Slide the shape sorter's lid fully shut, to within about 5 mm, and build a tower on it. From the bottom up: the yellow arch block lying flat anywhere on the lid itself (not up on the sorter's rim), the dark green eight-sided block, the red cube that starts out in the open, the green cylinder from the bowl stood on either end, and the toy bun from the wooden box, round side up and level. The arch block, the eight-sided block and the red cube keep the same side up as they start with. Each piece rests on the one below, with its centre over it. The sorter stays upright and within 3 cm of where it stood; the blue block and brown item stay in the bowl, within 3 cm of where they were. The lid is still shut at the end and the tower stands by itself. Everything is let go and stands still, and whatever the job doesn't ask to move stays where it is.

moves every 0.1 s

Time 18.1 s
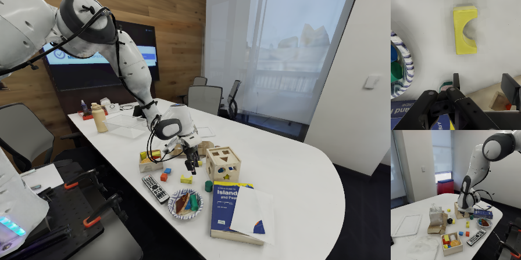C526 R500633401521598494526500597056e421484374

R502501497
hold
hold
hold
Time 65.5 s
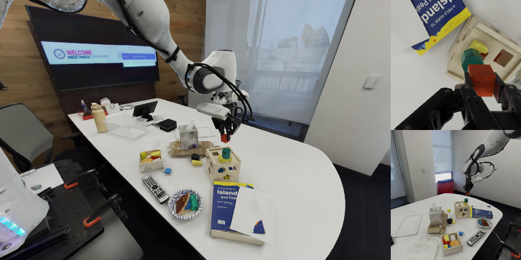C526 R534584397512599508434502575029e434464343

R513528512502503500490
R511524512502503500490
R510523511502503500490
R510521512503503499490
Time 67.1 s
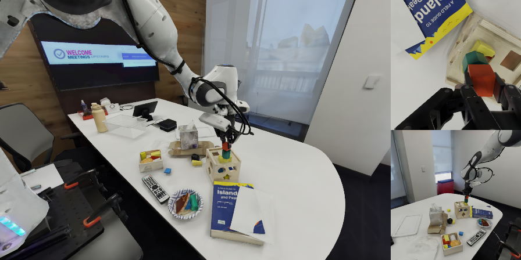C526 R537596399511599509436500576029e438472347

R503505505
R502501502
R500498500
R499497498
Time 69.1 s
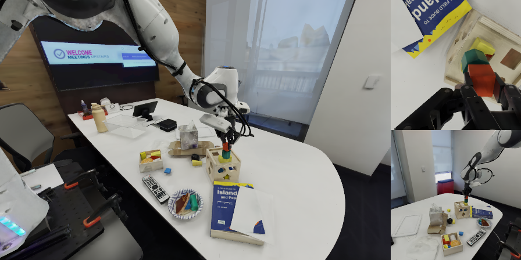C526 R537596400511599510435500576029e439473347

hold
hold
R501500500500500499524
R501500500500500499524
R501500500500500499524
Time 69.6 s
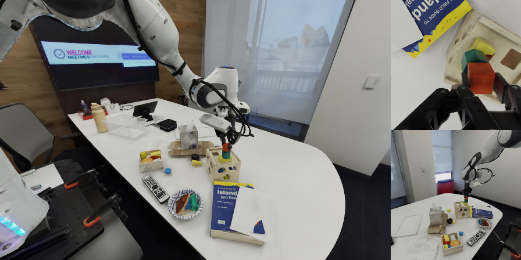C526 R537596400511599510435500576040e439473347

R501500500500500499517
R501500500500500499508
hold
hold
hold
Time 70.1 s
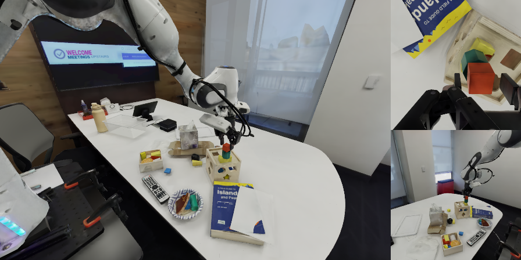C526 R537596400511599510435500576053e439472347

hold
hold
hold
hold
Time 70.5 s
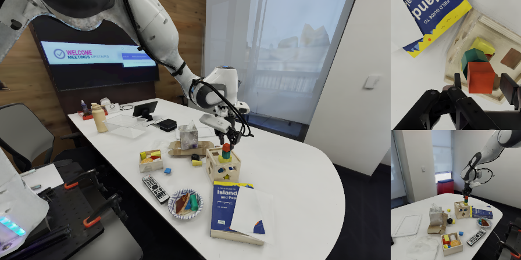C526 R537596400512599510435500576053e439472346

R500490500
R499480499
R496472496499502502519
R492468493498503503519
R482478484497505507516
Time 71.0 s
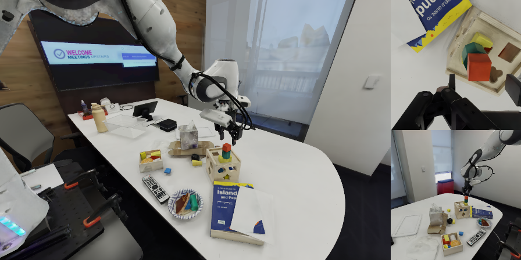C526 R537589399512599510435500576068e437469346

R473489477496508509507
R466505470495511511500
R463515468495512511500
R462521467494513512500
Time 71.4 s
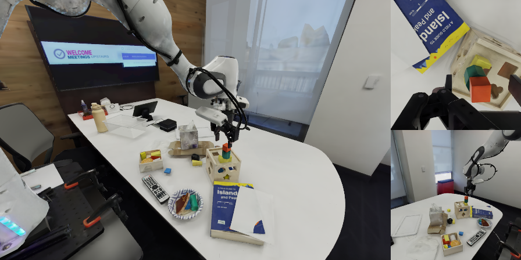C526 R530590391504600505441498581071e434465344

R471516477496511509500
R472517479496511509500
R472518479496511509500
R468521476495512511500
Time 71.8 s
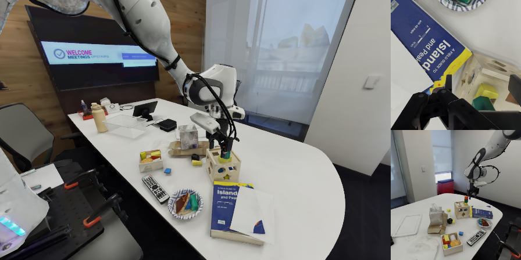C526 R522597383497600501448497585071e434464343

R475517481496511509500
R475519481496511509500
R475522480496512509500
R473527478495513511500
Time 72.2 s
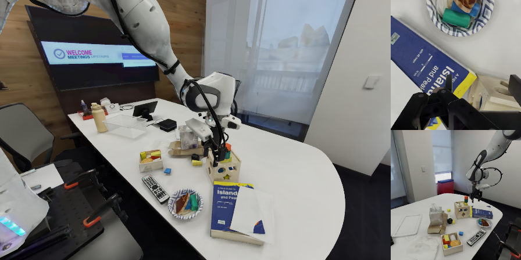C526 R514602377488599498455497589071e434464343

R479523483496511509500
R480527483496511509500
R480530483496512509500
R478535481495513511500
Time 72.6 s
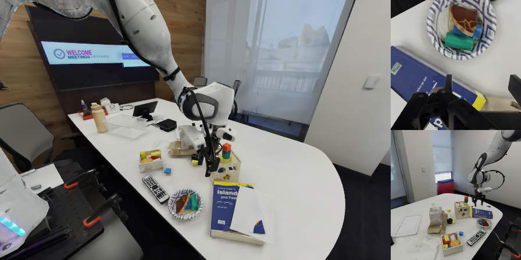C526 R507610370480598495463497593071e436466343

R484529485496511509500
R485532486496511509500
R486534487496511509500
R486535488496512510500
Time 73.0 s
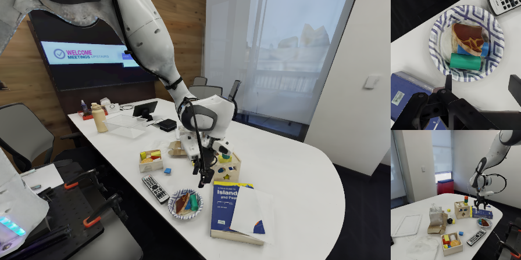C526 R500618365472596494471498596071e439470344

R489532490496511509500
R494529495497509507500
R500525500497507506500
R502522503498507505500
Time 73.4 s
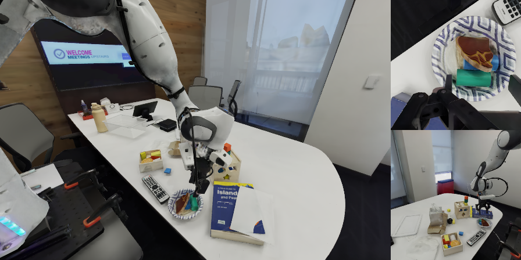C526 R496625361467594492476499597071e441474345

R504520504498506504500
R504518504499506504500
R505515504499505503500
R505515505499505503500
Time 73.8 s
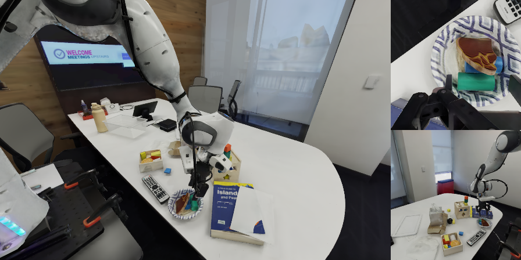C526 R496629361465593492478500598071e443477346

R505514505499504503500
R504515506500504502500
R504514506500504502500
R505512506500504502500
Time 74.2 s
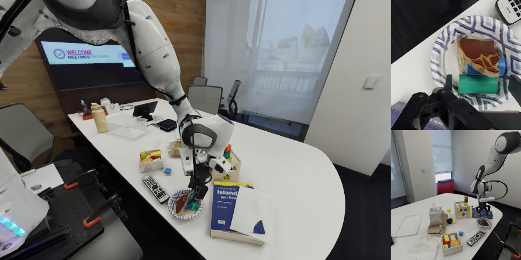C526 R495631360464593492478501598071e444479346

R506509507500504502500
R507508507500504501500
R507507507500504501500
R506507507500504502500
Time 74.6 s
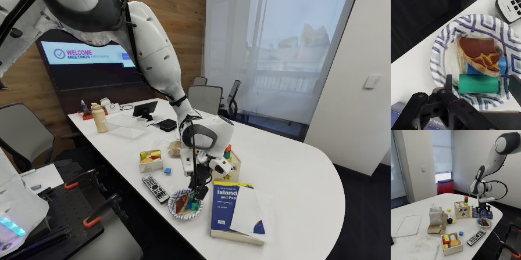C526 R495632361464593492479501598071e444480346

R505507507500503502500
R504505505
R503503503
hold
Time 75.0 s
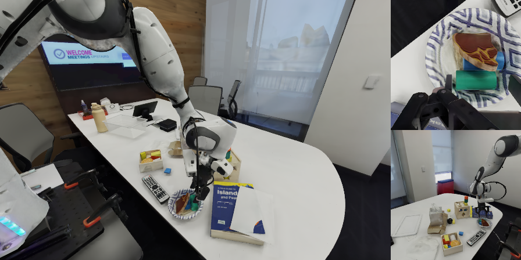C526 R497634362463593493482500598071e446483346

hold
R499497500
R498497499
R498498499
R498498499
R498498499
R498498499
R498498499
R498498499
R498498499
R498498499
R498498499
R498498499
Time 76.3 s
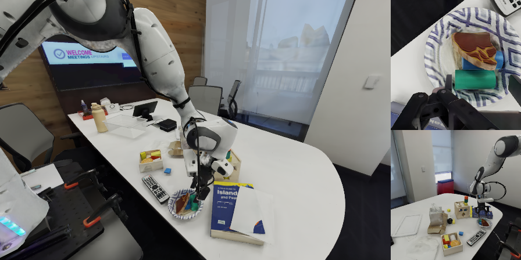C526 R497634363462592493482500598071e446483346

R499498499
R499498499
hold
hold
